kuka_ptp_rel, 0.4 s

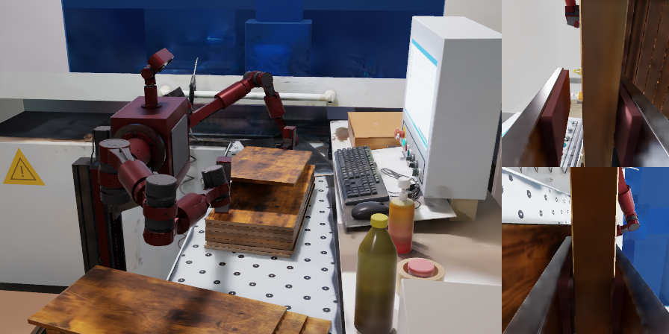R joints -3 33 -2 -132 -20 -22 16, 265 -140 191, -11 99 -13, 4 14 99, 12. L joints -27 50 100 -91 -45 -107 70, 434 350 121, -13 -98 12, -2 -12 -99, 21. Camera 521 -1774 827, -10 93 -34, 99 10 0

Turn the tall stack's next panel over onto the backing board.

R: PTP_REL {A1 5.57, A2 1.36, A3 -3.65, A4 0.27, A5 -1.43, A6 0.47, A7 3.73}
R: GRIP(0.0)
L: PTP_REL {A1 -0.20, A2 0.12, A3 0.23, A4 0.00, A5 0.24, A6 0.10, A7 0.21}
L: GRIP(58.0)
